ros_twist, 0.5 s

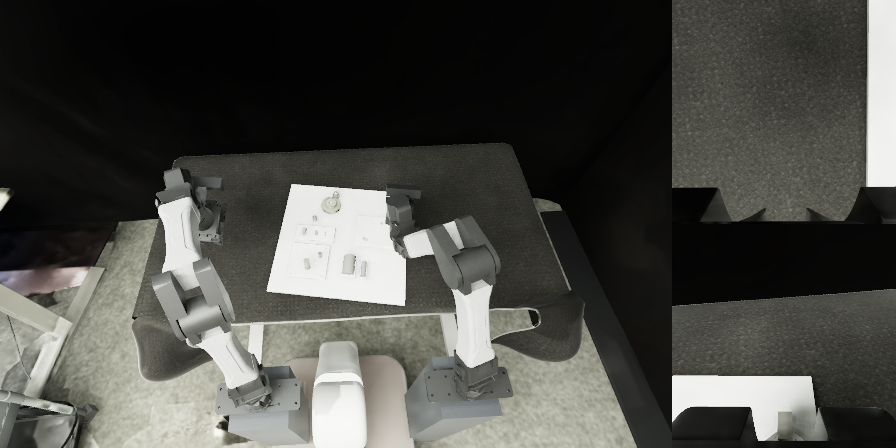R 512 -151 22, 91 -15 -38, -16 -99 0, 9. L 359 365 138, 37 -5 -93, -14 -99 0, 33. Camera -164 48 996, 55 -1 -84, -5 -100 -3

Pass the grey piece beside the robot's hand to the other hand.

right_twist: {linear: {x: -0.015, y: 0.039, z: 0.120}, angular: {x: 0.00, y: 0.00, z: -0.02}}
right_gripper: {position: 0.000}
left_twist: {linear: {x: 0.000, y: 0.000, z: 0.000}, angular: {x: 0.00, y: 0.00, z: 0.00}}
left_gripper: {position: 0.033}
